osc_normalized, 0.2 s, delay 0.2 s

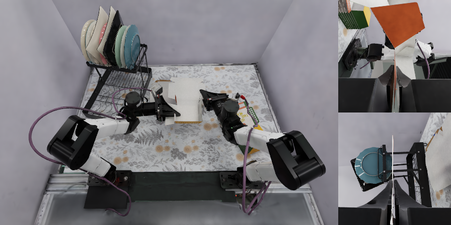R 363 -128 209, 96 28 -7, -7 -1 -100, 2. L 226 -7 232, 12 -99 -1, 1 -1 100, 2. Camera -140 6 849, 52 3 -86, 2 -100 -2

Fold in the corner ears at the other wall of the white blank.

[0.002, 0.002, -0.002, -0.006, -0.004, -0.002, 1.00, 0.003, -0.002, -0.005, -0.007, 0.007, -0.004, 1.00]
